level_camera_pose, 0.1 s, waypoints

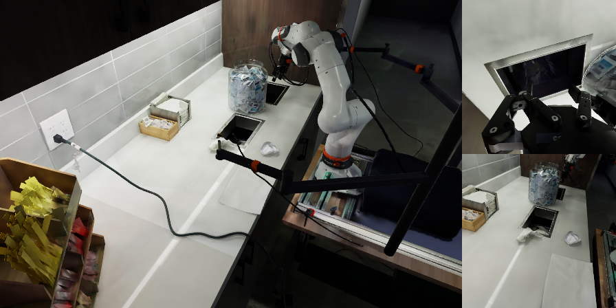R 295 842 1814, -28 96 -2, -60 -19 -77, 76. Camera 928, 1 62 79, 100 -2 0
R574710704472596498440481423076

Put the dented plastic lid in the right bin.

R580708692472596497441481422076
